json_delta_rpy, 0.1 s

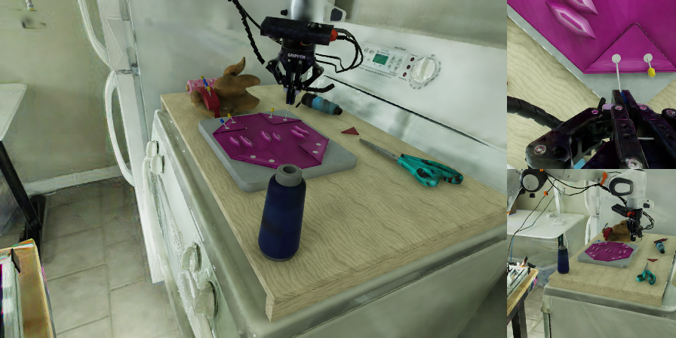R 704 124 125, 0 4 -100, -53 84 3, 6. Camera 217 -372 348, 52 67 -53, 81 -59 5

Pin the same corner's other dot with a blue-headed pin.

{"arm": {"position": {"x": -2.0, "y": -1.2, "z": -3.1}, "grip": 0.00}}
